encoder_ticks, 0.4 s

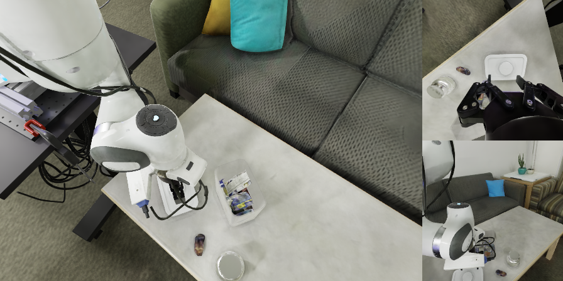R joints -12 60 0 -121 -43 182 -16, 445 -30 111, -3 1 -100, -72 70 2, 72. Camera 665 -222 814, -25 46 -85, 88 48 0
1913,2731,2046,671,1561,4113,1863,72

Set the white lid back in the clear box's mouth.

1983,2729,1991,629,1558,4185,1887,72
